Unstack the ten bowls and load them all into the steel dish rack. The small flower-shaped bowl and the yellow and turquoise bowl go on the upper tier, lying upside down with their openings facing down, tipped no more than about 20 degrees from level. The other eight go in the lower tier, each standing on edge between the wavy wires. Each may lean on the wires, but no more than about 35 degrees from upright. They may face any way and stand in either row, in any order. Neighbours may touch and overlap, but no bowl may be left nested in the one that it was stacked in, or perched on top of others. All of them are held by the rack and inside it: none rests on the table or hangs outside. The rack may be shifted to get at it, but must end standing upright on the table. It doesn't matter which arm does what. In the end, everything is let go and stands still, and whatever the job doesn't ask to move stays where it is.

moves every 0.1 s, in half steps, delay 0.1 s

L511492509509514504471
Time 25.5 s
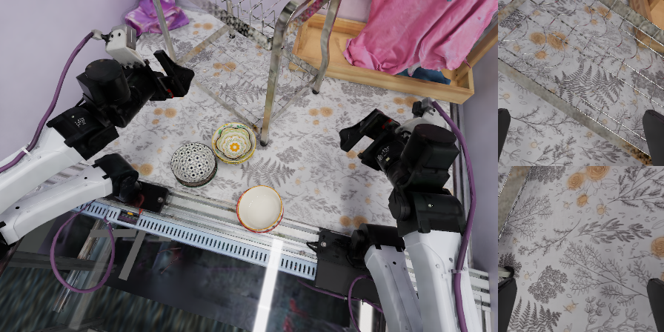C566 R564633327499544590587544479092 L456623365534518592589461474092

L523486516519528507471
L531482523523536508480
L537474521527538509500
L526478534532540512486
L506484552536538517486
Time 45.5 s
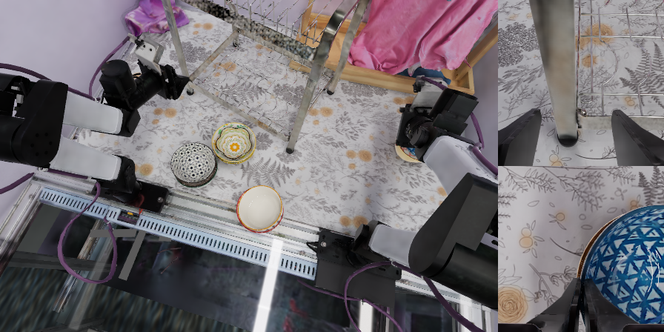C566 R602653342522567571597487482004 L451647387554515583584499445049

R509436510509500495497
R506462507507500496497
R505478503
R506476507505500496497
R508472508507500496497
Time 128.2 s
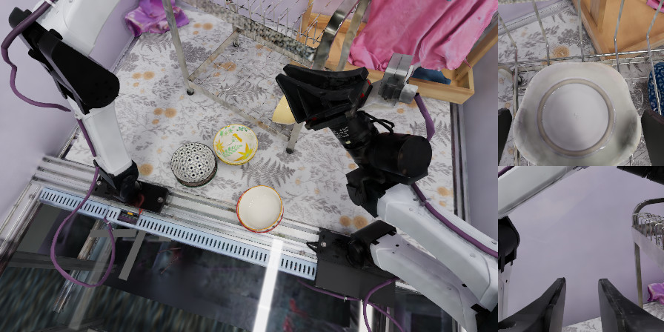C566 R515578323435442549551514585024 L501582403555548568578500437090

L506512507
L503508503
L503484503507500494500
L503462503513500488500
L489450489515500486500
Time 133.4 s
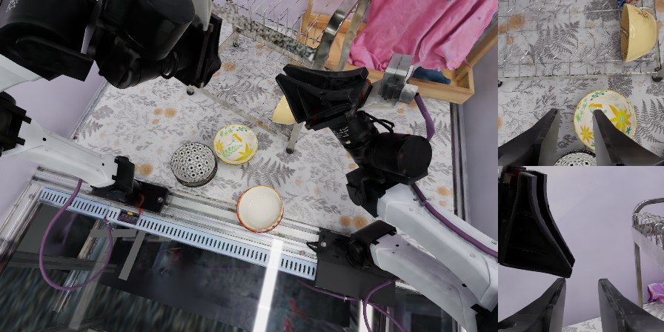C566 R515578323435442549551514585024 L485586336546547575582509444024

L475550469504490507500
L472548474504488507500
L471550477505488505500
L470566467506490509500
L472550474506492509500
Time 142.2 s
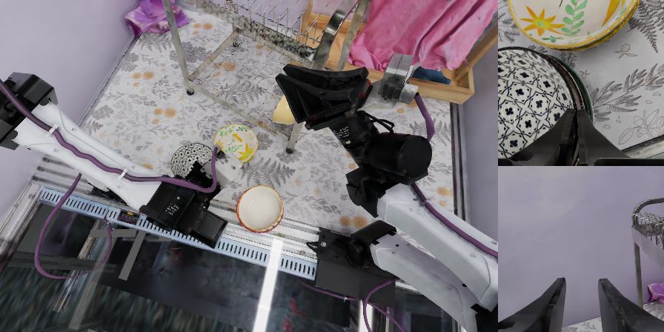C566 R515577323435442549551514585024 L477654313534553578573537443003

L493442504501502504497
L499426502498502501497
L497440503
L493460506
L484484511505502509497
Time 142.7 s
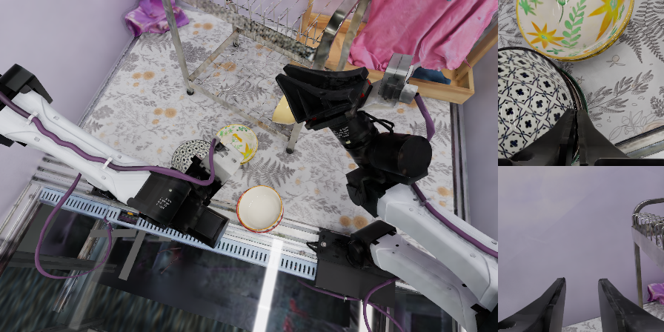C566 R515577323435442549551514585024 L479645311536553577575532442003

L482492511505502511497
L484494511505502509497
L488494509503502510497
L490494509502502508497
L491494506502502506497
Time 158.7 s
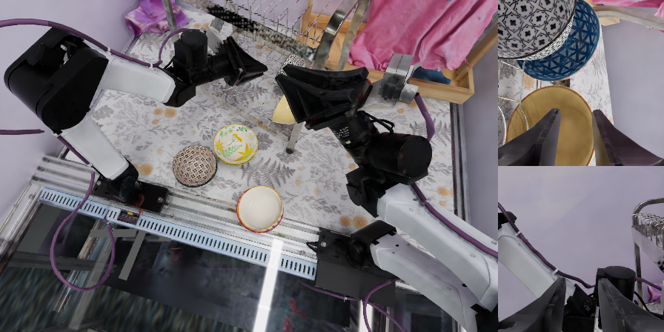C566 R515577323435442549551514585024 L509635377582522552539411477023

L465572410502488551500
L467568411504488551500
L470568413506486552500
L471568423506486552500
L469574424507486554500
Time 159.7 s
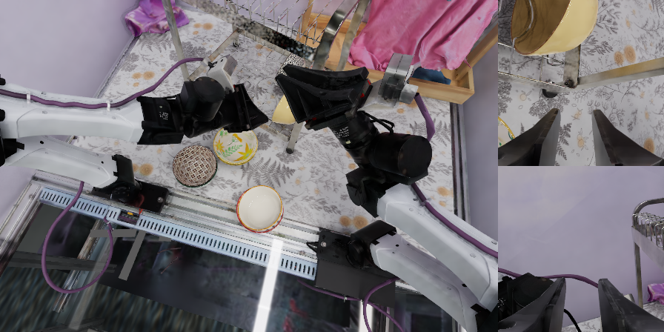C566 R515577323435442549551514585024 L508636340571542557568436464023

L474540457515490541500
L472538458517490539500
L469540455517490541500
L472532435520492542500
L477532446516494535500
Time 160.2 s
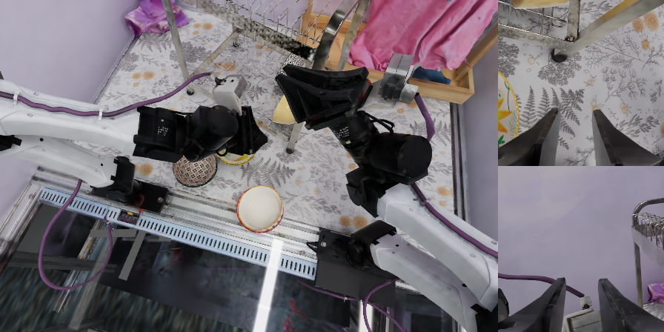C566 R515577323435442549551514585024 L508635326565548559575451456023

L471538454519490538500
L465544456523490539500
L467538441528492542500
L470536452524494535500
L467534461526492534500
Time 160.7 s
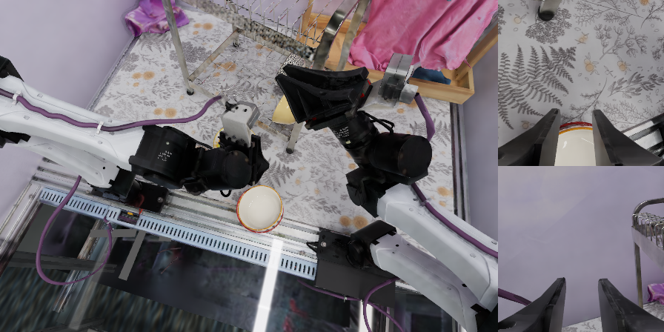C566 R515577323435442549551514585024 L508635309563552558578465447023

L463532462530492535500
L464528445535496538500
L471526431537502536500
L470524438536502532500
L475522445537502529500
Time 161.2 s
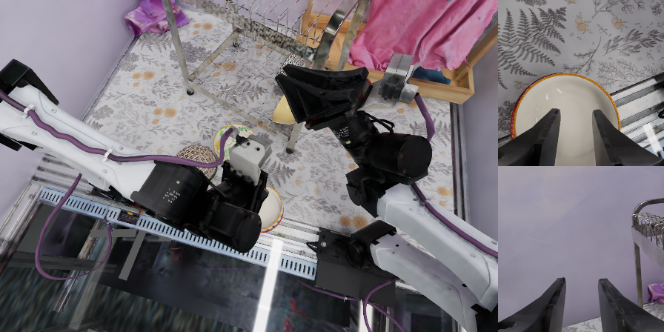C566 R515577323435442549551514585024 L507635294559555559578480441023

L476520465535500523500
L482528474535500522500
L486538485534500520500
L492540488534500520500
L494538487531500516500
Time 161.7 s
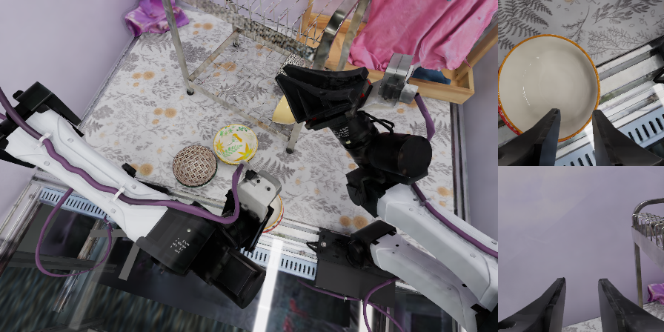C566 R515577323435442549551514585024 L507636282558555561576492435023

L494534493531500514500
L491528498528500513500
L490526503528500511500
L491526505528498511500
L493526504528500511500
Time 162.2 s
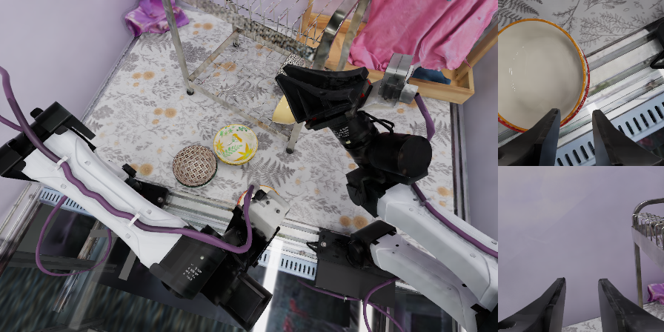C566 R515577323435442549551514585024 L508639277557555561574498433023

L493526504528500511500
L490524509527500509500
L489522511527498509500
L487520514525498510500
L488520516525498508500
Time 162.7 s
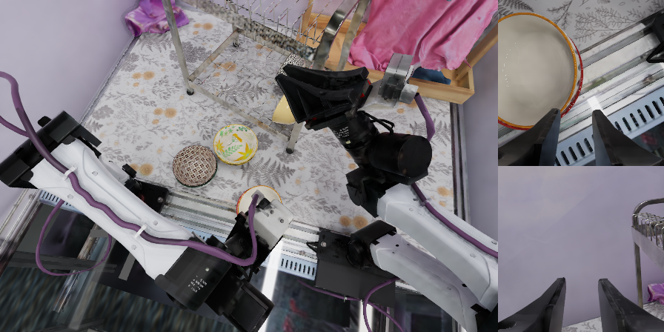C566 R515577323435442549551514585024 L509640274557555562574500432023

L486520518525498508500
L486520518525498508500
L486520518525498508500
L486520518525498508500
L488518518522498506500
L490508515516498504500
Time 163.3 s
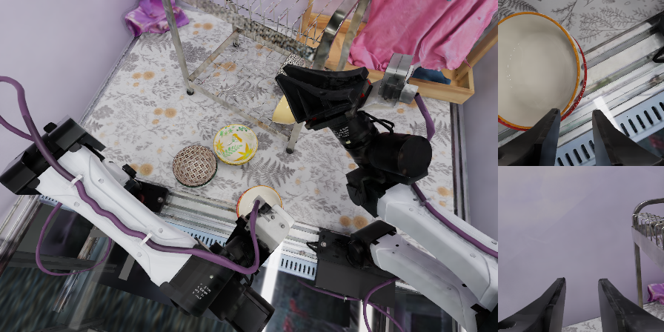C566 R515577323435442549551514585024 L508642275556552565574505432023

L493500512509498502500
L496496509
L497500505
L500502500
hold
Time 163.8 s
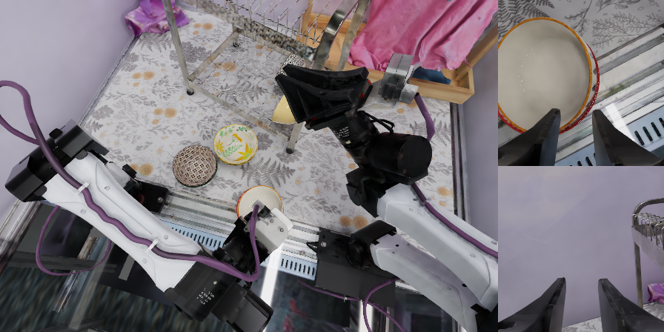C566 R515577323435442549551514585024 L508642276555549568574509434023

hold
L519506503497502497500
L539510508496502493500
L546518518498502492500
L548524530500500494500
L535532538
L525534537504500499500
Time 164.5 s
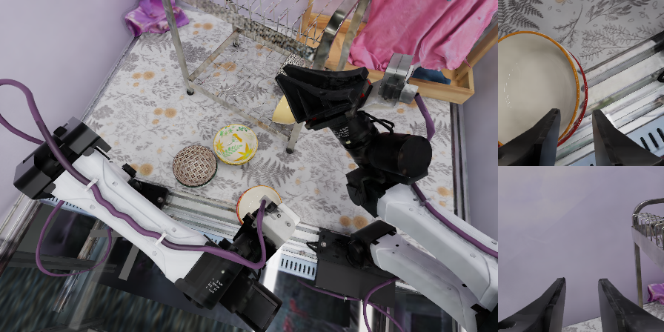C566 R515577323435442549551514585024 L513644278556548567575505434023

L515528525
L512516513
L510506506
L508506506
L504506507
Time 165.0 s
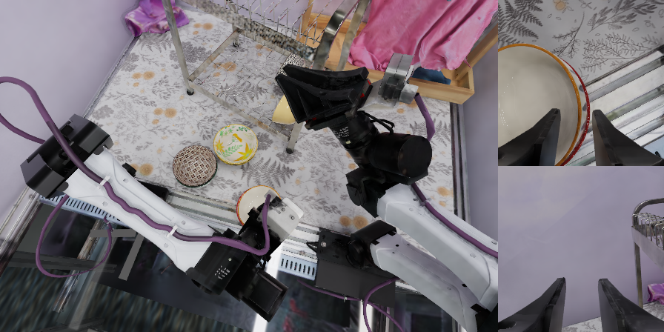C566 R515577323435442549551514585024 L515647281556547568575505434023

L509512510502500499500
L515518510501500498500
L515522508
L512524505
L507524504
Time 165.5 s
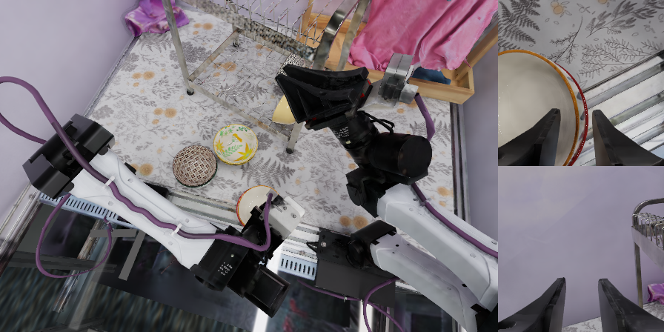C566 R515577323435442549551514585024 L516649283557547568575505434023

L504522505
L502522508501500502500
L500524508
L502518506
L501514504
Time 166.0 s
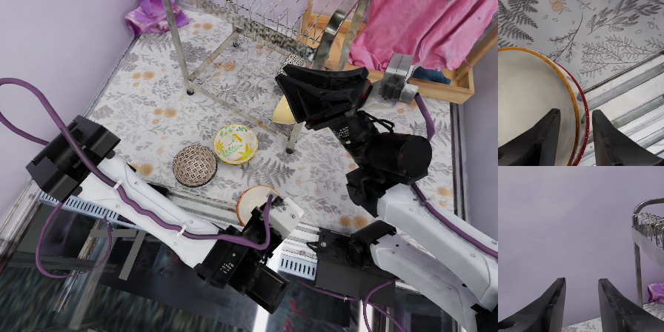C566 R515577323435442549551514585025 L516653283557546568575505434023

L501510504
L501508502
L501508504
L501506502
L501506502
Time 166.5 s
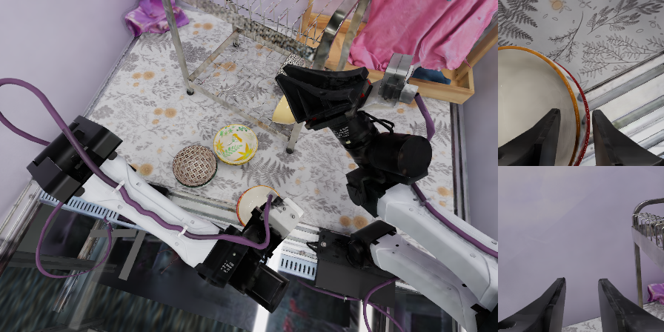C566 R515577323435442549551514585025 L517653284557546568575505434023

L499506502
L498504501
hold
hold
hold
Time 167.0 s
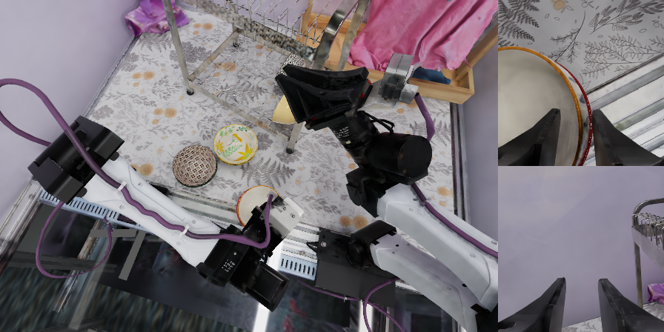C566 R515577323435442549551514585025 L516654284557546568575506434023

L501500498499500502476
L501500498499500502476
L501500498499500502485
hold
L501490498
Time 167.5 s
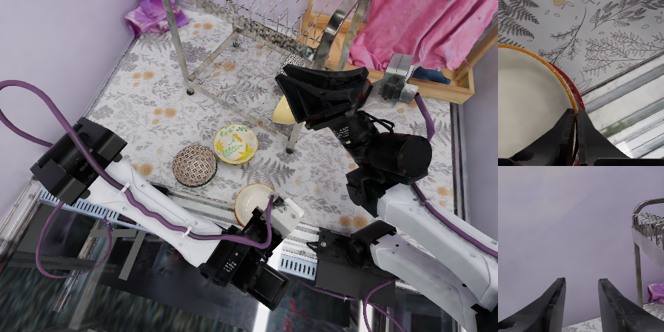C566 R515577323435442549551514585025 L516656284556547568575507434003

L501488498
L503488497
L503488497
L503488497
L503490497
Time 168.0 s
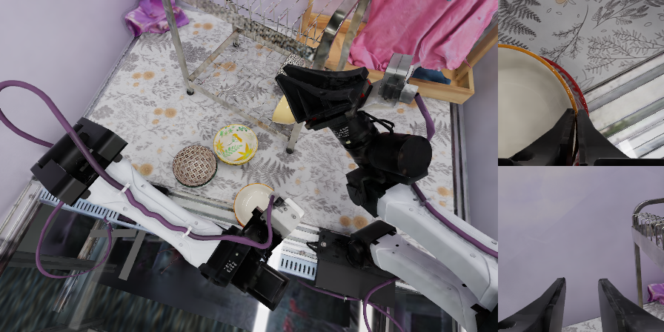C566 R515577323435442549551514585025 L516656284555548568574508434003

L501486498
L498482499501500498497
L492470500
L487460499502502499497
L491436496501502496497
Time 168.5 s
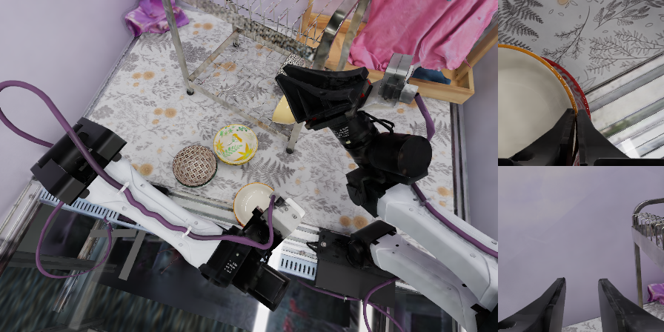C566 R515577323435442549551514585025 L516655284555548569574510434003

L494416493497502490497
L498426494497500490497
L497450497498500492497
L494476500
L492490500
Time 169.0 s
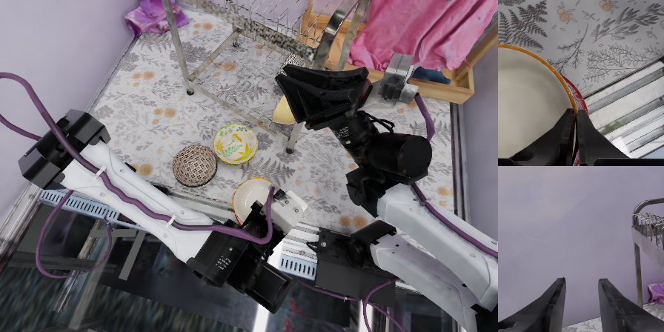C566 R515577323435442549551514585025 L516645284556548568575507434003

L494492500
L498490499
L497490497
L498490499
L498492499
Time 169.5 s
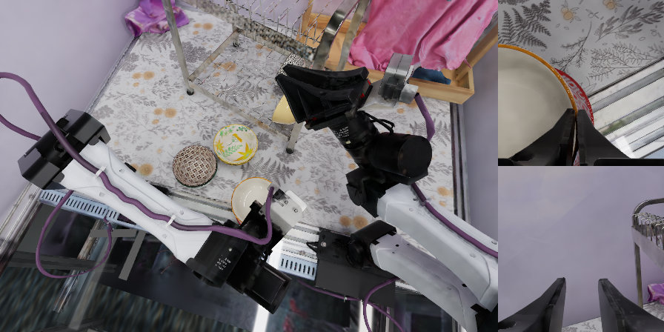C566 R515577323435442549551514585025 L515645284556548568575507434003

L499494502
L499498504
L499502504
L499502504
L499502504
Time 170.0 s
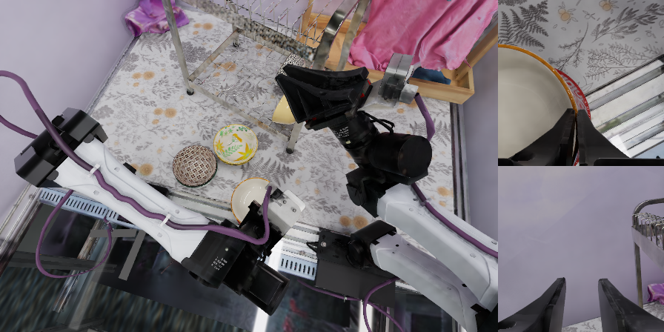C566 R515577323435442549551514585025 L515643283557547567575506434003

L499504504
L499504502
L499504502
L499504502
L500504500
hold
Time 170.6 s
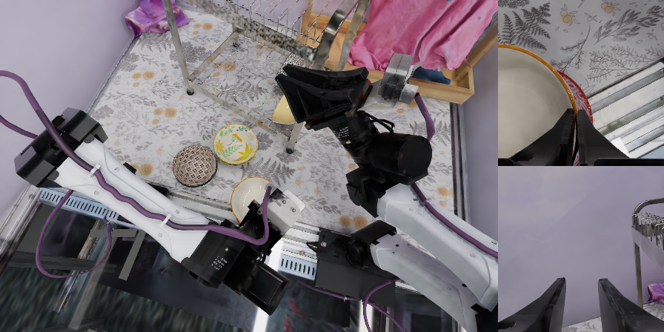C566 R515577323435442549551514585025 L515643284556547568575506434003

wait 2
L504482507488502495497
L507464517474504488497
L510446528463506477497
L515434533453506471497
L517440539449510466497
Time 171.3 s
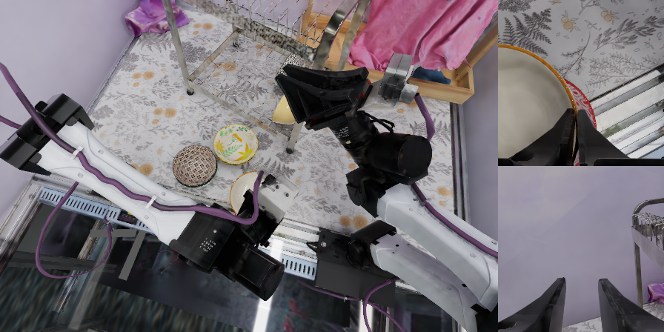C566 R515577323435442549551514585025 L514639288559548565575495435003

L518454536447512467497
L515468539447516467497
L518468536447520465497
L522464533447522458497
L523458531446526455497
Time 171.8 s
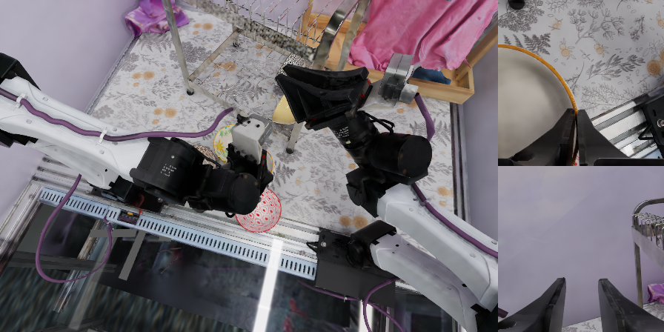C566 R515577323435442549551514585025 L511631304567551554574464443003

L526452526449528450497
L527444524450530447497
L526438520454532444497
L526432518455532440497
L522432519456532437497
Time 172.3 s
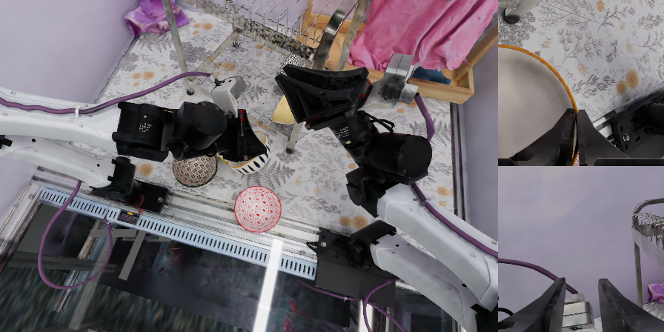C566 R515577323435442549551514585025 L508629319577548542564436457003

L520430519457532435497
L515432525460532436497
L510432530462530436497
L517430508475532445497
L518422503479532446497
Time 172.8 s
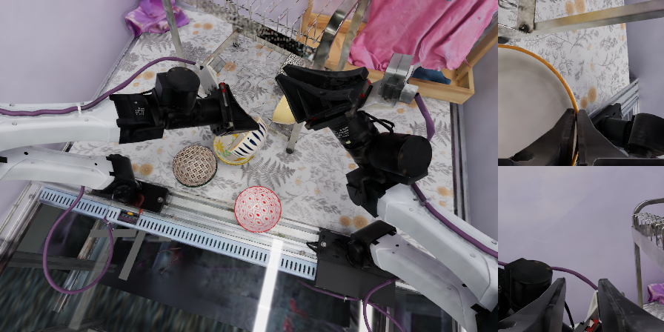C566 R515577323435442549551514585025 L504630334585539535548415477003

L518420503483534447497
L511418524481534445497
L502418545483528447497
L507422519490530455497
L508420512496532455497
